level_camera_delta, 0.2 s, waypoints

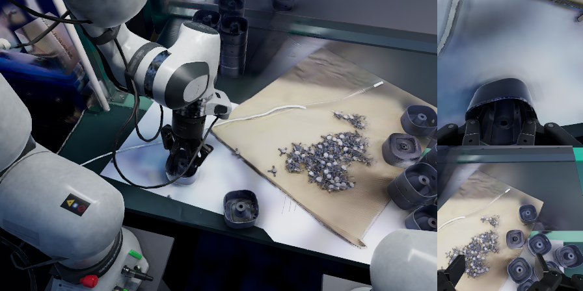R 431 329 381, 10 87 47, 97 2 -23, 90. L -93 694 408, -16 95 -28, 85 -1 -53, 42. Camera 725, 0 83 56, 100 0 0

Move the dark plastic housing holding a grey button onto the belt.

L496501501503501500501
